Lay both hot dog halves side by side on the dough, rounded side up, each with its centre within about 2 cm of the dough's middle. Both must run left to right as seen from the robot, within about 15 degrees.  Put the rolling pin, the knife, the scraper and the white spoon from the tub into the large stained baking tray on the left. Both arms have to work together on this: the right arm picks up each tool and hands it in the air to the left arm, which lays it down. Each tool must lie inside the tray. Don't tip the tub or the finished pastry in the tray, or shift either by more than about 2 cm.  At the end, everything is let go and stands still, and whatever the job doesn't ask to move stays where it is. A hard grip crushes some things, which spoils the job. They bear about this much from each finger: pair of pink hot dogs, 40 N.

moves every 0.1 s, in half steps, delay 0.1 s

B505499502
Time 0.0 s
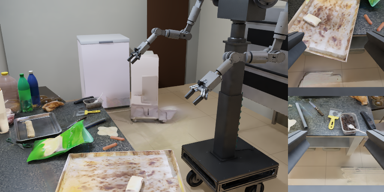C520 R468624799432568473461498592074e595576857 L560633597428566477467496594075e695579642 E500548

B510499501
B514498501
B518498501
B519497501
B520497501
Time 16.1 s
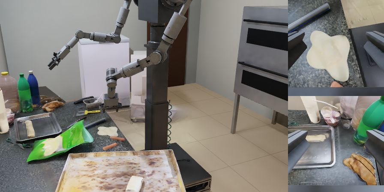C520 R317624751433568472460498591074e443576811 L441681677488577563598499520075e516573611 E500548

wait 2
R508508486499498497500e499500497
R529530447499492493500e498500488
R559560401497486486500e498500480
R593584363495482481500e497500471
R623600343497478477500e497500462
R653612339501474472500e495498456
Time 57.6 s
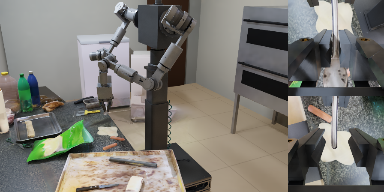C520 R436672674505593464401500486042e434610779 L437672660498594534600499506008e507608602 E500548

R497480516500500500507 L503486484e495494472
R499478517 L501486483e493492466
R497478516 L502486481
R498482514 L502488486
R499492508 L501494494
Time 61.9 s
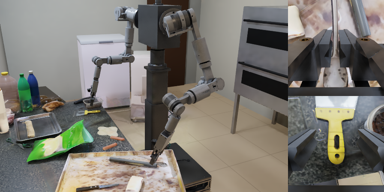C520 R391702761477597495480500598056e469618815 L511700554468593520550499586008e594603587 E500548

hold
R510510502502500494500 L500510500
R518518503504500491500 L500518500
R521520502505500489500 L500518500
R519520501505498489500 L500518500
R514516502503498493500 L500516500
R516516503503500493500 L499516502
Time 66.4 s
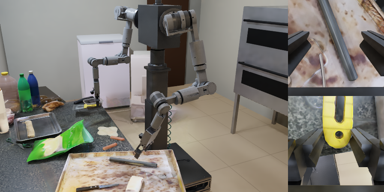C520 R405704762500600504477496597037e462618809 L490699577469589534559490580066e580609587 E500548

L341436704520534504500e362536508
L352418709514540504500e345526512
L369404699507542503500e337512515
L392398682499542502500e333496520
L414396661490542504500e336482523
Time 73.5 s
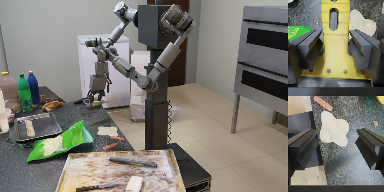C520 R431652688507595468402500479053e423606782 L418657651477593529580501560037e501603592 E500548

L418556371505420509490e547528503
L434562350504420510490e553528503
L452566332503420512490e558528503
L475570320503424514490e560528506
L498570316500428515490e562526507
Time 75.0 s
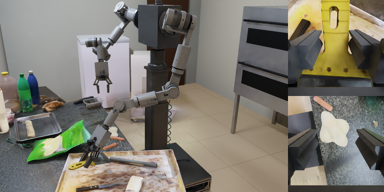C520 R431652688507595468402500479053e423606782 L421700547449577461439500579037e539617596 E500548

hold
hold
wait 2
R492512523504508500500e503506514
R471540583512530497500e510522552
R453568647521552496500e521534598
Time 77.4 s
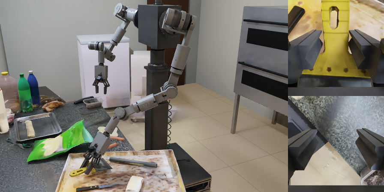C520 R419668731497599488405500530054e430613809 L421710547449577461438499579037e536617596 E500548

L500522500
L498514499
L498512499
L500506500500500500522
L500502500500500500522
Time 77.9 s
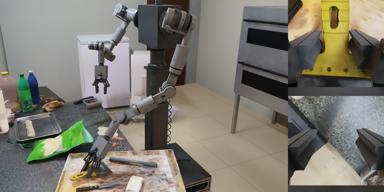C520 R419668731497599488405500530054e430613809 L422715546449577461439499579037e534616596 E500548

L500500500500500500520
L500500500500500500506
hold
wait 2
L500490500
L500478500
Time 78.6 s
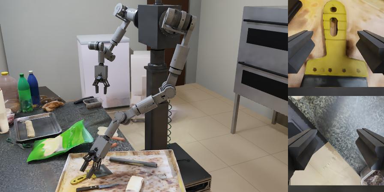C520 R419668731497599488405500530054e430613809 L421714546449576461439499579057e534616596 E500548

L502474501
L502474501
L503476499e513498484
L500476500e511498483
L501476498
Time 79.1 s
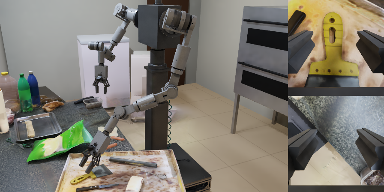C520 R419668731497599488405500530054e430613809 L421707547448576461439499579057e537616594 E500548

L500474500
L503474499
L503476499
L500488500
hold
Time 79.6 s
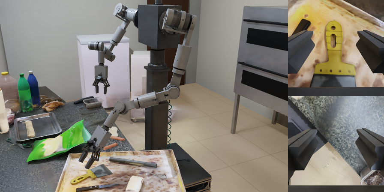C520 R419668731497599488405500530054e430613809 L421700546448576461438499579057e539616593 E500548

hold
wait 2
L502504512e498502504
L504512541507496494500e492502509
L508522579516494487500e478502517
L514526617522492483500e472502525
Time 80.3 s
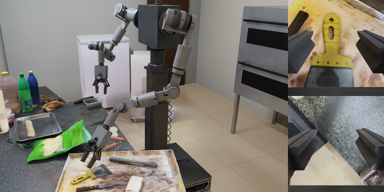C520 R419668731497599488405500530054e430613809 L423703552453580463437499578057e538616594 E500548

L522526648526494479500e467500532
L535520669529496473500e463498536
L545510680528498470500e460498537
L553498677526504470500e461496536
L559490662521506470500e464494535
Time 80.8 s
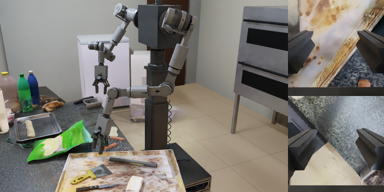C520 R419668731497599488405500530054e429613809 L432707595475595483433495574057e529616603 E500548

L558484635516508472500e468494530
L547482600511508479500e477496523
L528486557507504488500e487498514
L511494520e496500505
hold
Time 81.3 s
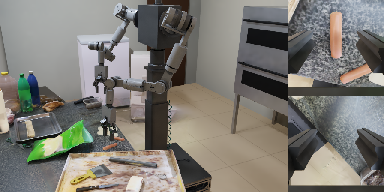C520 R419668731497599488405500530054e429613809 L444703623493600496437499577057e522615609 E500548

hold
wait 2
L502514501501500498495
L505526504502500496495
L505526504504500495493
L503518503e485496474
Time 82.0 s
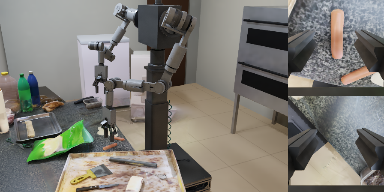C520 R419668731497599488405500530054e429613809 L445707623495600497437499577052e522614609 E500548

L503520503503500497500e485494470
L507526503504500495500
L505526504502500494500
L503520503
L501520503e490496483
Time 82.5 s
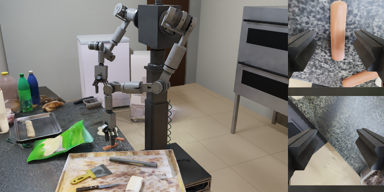C520 R419668731497599488405500530054e429613809 L446713624499600500436500577050e518613605 E500548

L501526503503500499500e489494480
L503528499
L500520500
L499514502
L499512502
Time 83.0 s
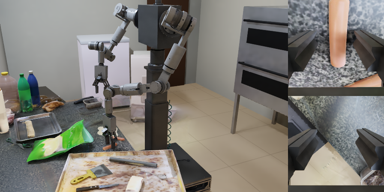C520 R419668731497599488405500530054e429613809 L446718624500600501436499577050e517612603 E500548

L500506500500500500495e492496488
L500502500500500500495e492496488
L498502499500500500491
L500500500500500500491
L500500500500500500491
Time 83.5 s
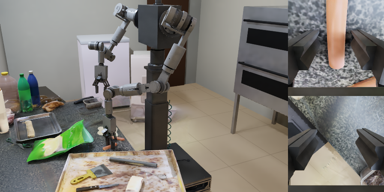C520 R419668731497599488405500530054e429613809 L446719625500600501436499577041e516612602 E500548

L500502500500500500491
L500500500500500500491
L500500500500500500491
L500500500500500500491
L500502500500500500491
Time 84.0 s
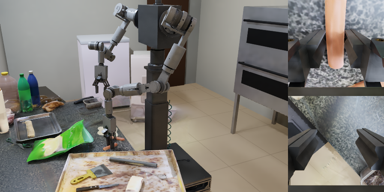C520 R419668731497599488405500530054e429613809 L447719624500600501436499577026e516612602 E500548

L500502500500500500491
L500500500500500500495
L499500502500500500495
L499488502500500500495
L498476499500500500506
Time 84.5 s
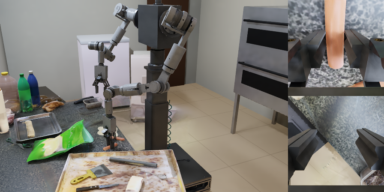C520 R419668731497599488404500530054e429613809 L447719625500600501436499577025e516612602 E500548

L500474500
L501474498
L501476498
L502476501e496496479
L502474501e495496476
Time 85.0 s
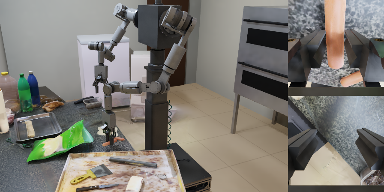C520 R419668731497599488404500530054e429613809 L446712625500600501436499577025e516612600 E500548

L502474496
L498474499
L500476500
L500488500
L501498498
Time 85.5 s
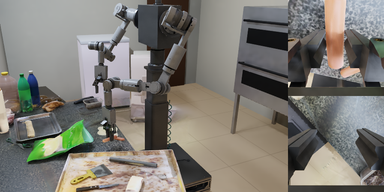C520 R419668731497599488404500530054e429613809 L446705625500600501437499577025e516611597 E500548

hold
hold
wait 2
L496500509502506501500e496500500
L485494535504518502500e484496502
L473488569507534505500e468488508
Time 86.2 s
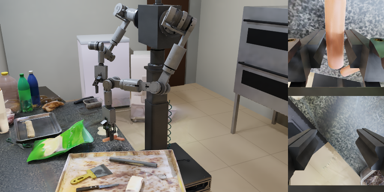C520 R419668731497599488404500530054e429613809 L446705626500600502439498579025e515610597 E500548

L465484598509548508500e456484512
L466480616509560508500e445476516
L470478626509570510500e435470520
L479480630507576509500e430464522
L491484622505580509500e427458528
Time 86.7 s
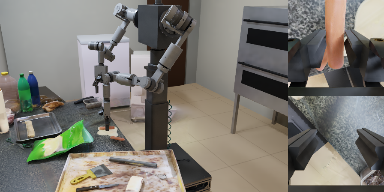C520 R419668730497599488404500530054e429613809 L438700655496599511491488599025e502604601 E500548

L499488608502582510500e430454527
L508496588501578509500e434450528
L510504567497574507500e437448530
L507508544494570508500e443448532
L503510523492562508500e451452529
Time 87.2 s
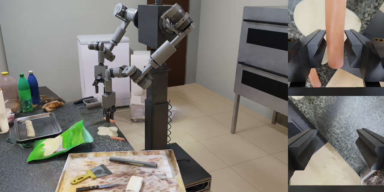C520 R419668730497599488405500530054e429613809 L440699680498599514563490577025e484592609 E500548

L499512506491554505500e458456528
L493512495491546505500e466460524
L489510489493534506500e472466519
L491508490494524504500e482476512
L494504493497514501500e489488511
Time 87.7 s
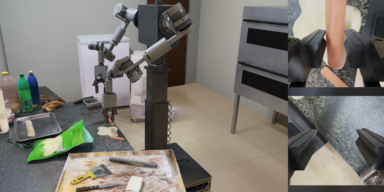C520 R419668730497599488405500530054e429613809 L439702681498600507590498543025e474581615 E500548

Le497496503
hold
hold
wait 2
L501514498
L499526497
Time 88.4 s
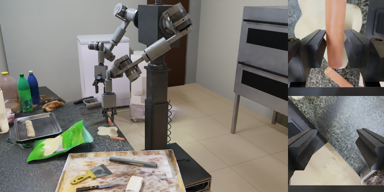C520 R419668730497599488405500530054e429613809 L438703681498600507592499539025e473580616 E500548

L501528498
L503526499
L503528499
L502528501
L502528501
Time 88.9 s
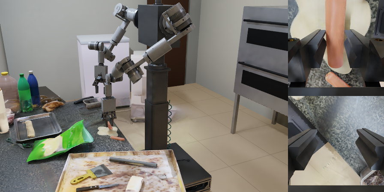C520 R419668730497599488405500530054e429613809 L438710679498600507592499539025e476583619 E500548

L502528501
L504522502
L504514502
L501506503500500500514
L499502502500500500511
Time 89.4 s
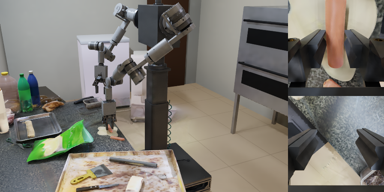C520 R419668730497599488405500530054e429613809 L438715679498600507592499539026e479586623 E500548

L500502500500500500507
hold
hold
hold
L500488500
L500476500
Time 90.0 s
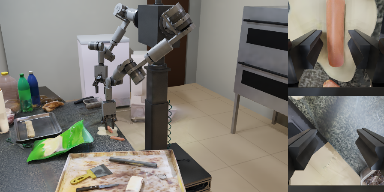C520 R419668730497599488405500530054e429613809 L439715680498600507592499539035e479585623 E500548

L498474499
L498474499
L499482497
L499482497499500502516
L498476499500500500516e483480488
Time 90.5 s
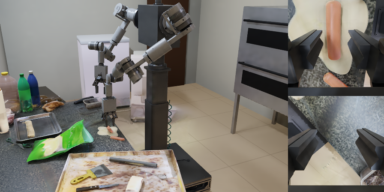C520 R419668730497599488405500530054e429613809 L439709680498600507592499539037e476582618 E500548

L498472499500502500511e481478490
L498472499
L498482499
L498494499
hold
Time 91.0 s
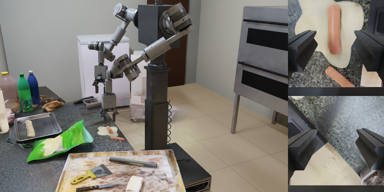C520 R419668730497599488405500530054e429613809 L439703680498600507592499538050e473579615 E500548

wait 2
L507502499501496498500e503506497
L522504499502490496500e514520487
L540508498502482494500e529538473
L550510491503472493500e544554462
L548508479504462495500e558564451
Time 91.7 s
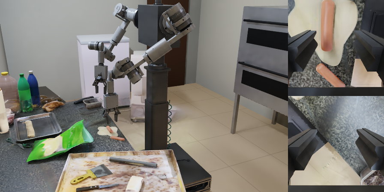C520 R419668731497599488405500530054e429613809 L444703679500600508587496549050e477584611 E500548

L539504464503456499500e571568445
L527502446500452500500e579566447
L517502429497448501500e585560449
L510500415497448503500e583552453
L507500412496452505500e576540459
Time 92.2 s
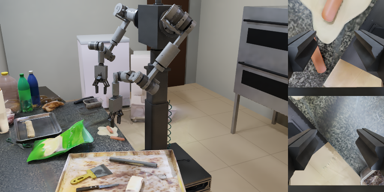C520 R419668731497599488405500530054e429613809 L451703666496600508556496582050e495600598 E500548

L505502422494462504500e558528470
L503502451497478501500e535516484
L502502481500494500500e513506495
hold
hold
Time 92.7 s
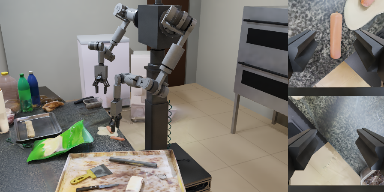C520 R419668731497599488405500530054e429613809 L452703652492600504535499594050e507606592 E500548

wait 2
L504512500499500497500
L507524499498500495500
L507526499498502495500
L507520499
L505520498497500497500
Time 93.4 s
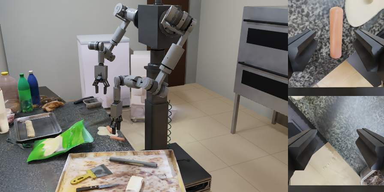C520 R419668731497599488405500530054e429613809 L453707651495600503536499593050e506606594 E500548

L508526497498502495500
L509526499498502495500
L505520498
L504522500499502497500
L503526499
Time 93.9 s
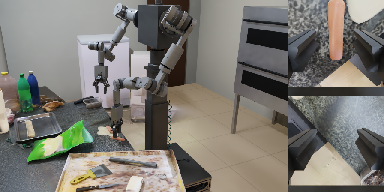C520 R419668731497599488405500530054e429613809 L455713650499600501537500593050e506606597 E500548

L502526501
L502522501
L502516501
L500512500
L500506500501500498495
